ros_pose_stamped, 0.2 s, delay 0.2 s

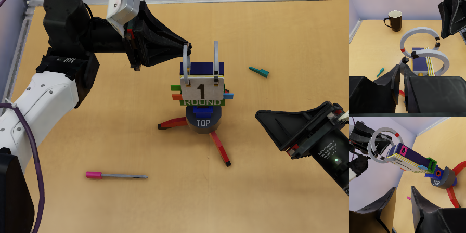R 295 -80 248, 79 61 1, 36 -45 -82, 25. L 408 64 284, 1 -100 0, -100 -1 2, 8. Camera 2 -2 854, 43 12 -90, 6 -99 -10
right_pose: {position: {x: 0.2954, y: -0.0796, z: 0.2483}, orientation: {x: -0.694, y: 0.107, z: -0.493, w: 0.514}}
right_gripper: {position: 0.0253}
left_pose: {position: {x: 0.4080, y: 0.0644, z: 0.2839}, orientation: {x: 0.506, y: -0.491, z: 0.500, w: 0.503}}
left_gripper: {position: 0.0083}

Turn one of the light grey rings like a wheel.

right_pose: {position: {x: 0.2954, y: -0.0796, z: 0.2484}, orientation: {x: -0.694, y: 0.108, z: -0.493, w: 0.514}}
right_gripper: {position: 0.0251}
left_pose: {position: {x: 0.4119, y: 0.0675, z: 0.2762}, orientation: {x: 0.555, y: -0.433, z: 0.440, w: 0.558}}
left_gripper: {position: 0.0000}
